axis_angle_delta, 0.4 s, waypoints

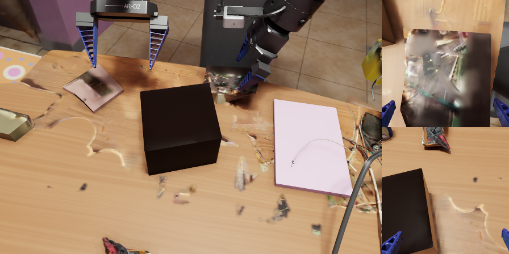R 330 -216 164, 78 13 -61, 15 -99 -1, 103. L 193 12 67, 5 -41 -91, -99 -11 0, 103. Camera 722 -28 519, -60 -8 -79, -18 98 4

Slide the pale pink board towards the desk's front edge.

left position: 6.6 4.1 2.1; rotation: -0.08 -0.03 1.00 24.2; gripper: 8.5
